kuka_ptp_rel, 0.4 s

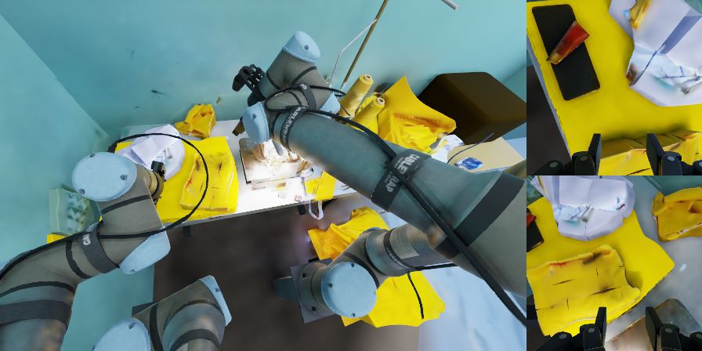R joints -66 -92 -110 -50 112 -29, 521 -63 257, 15 46 -87, 84 -53 -14, 42. L joints -75 -62 -143 -42 88 -56, 376 207 183, 40 9 -91, 87 -35 35, 48. Camera 69 4 740, 46 -19 -86, -22 -97 10

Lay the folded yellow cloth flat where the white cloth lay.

R: PTP_REL {A1 0.87, A2 -2.82, A3 2.00, A4 -1.63, A5 -0.40, A6 -0.15}
R: GRIP(41.9)
L: PTP_REL {A1 -4.22, A2 -1.26, A3 -0.12, A4 -0.41, A5 1.55, A6 -3.04}
L: GRIP(48.2)
